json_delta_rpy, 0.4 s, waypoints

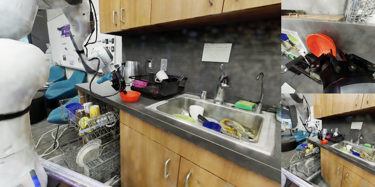R 674 9 34, 20 -47 -86, 39 84 -37, 32. Camera -163 -405 296, 91 31 -27, 33 -94 3

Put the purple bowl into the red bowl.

{"arm": {"position": {"x": 0.5, "y": 5.8, "z": 41.7}, "rotation": {"roll": 1.6, "pitch": -0.3, "yaw": 0.4}}}
